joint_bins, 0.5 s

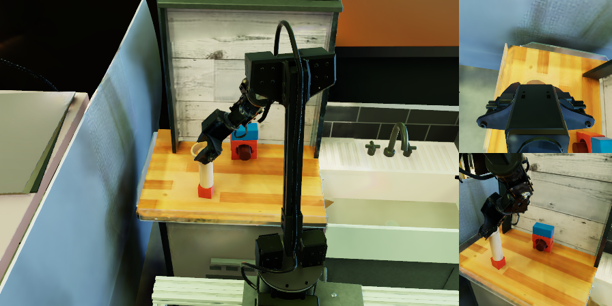R joints 13 12 32 58 48 -129, 275 164 131, 3 65 -76, 98 13 14, 40. Camera -416 59 723, 76 5 -65, 7 -100 0

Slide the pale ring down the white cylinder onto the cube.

108 168 119 168 171 89 151
